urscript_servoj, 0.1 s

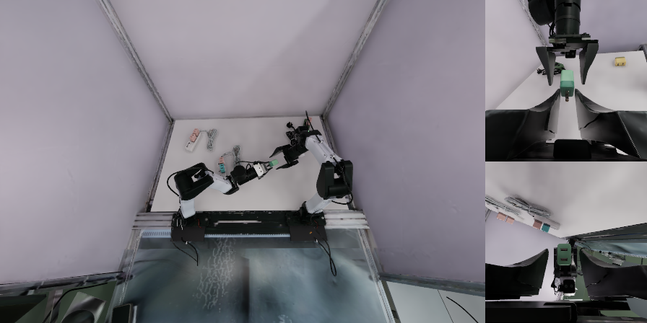R joints 5 92 71 -66 -35 65, 266 -162 164, 0 57 -82, -85 -43 -30, 63. L joints -60 108 41 71 4 18, 247 -123 164, 43 -90 7, -85 -43 -31, 26. Camera -190 -9 958, 50 3 -86, 0 -100 -4
servoj([0.0814, 1.6047, 1.2339, -1.1571, -0.6055, 1.1275]) # right
rq_move(63) # right
servoj([-1.0447, 1.8824, 0.7139, 1.2339, 0.0776, 0.3160]) # left
rq_move(175) # left

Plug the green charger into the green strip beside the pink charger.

rq_move(184) # right
rq_move(222) # left
